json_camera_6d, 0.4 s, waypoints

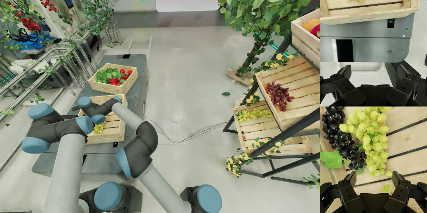R -533 122 1010, -21 53 82, 95 32 3, 67. L -478 206 720, 4 66 75, 100 -2 -4, 85. Camera 978, -3 -65 -76
{"right": {"position": [-0.533, 0.122, 1.010], "rotation": [0.250, -0.785, 0.566, 0.946, 0.323, 0.031], "gripper": 0.067}, "left": {"position": [-0.478, 0.206, 0.720], "rotation": [0.012, -0.753, 0.658, 0.999, -0.019, -0.040], "gripper": 0.085}}

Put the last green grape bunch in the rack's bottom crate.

{"right": {"position": [-0.541, 0.160, 1.086], "rotation": [0.251, -0.786, 0.566, 0.946, 0.324, 0.030], "gripper": 0.068}, "left": {"position": [-0.478, 0.206, 0.720], "rotation": [0.012, -0.753, 0.658, 0.999, -0.019, -0.040], "gripper": 0.085}}
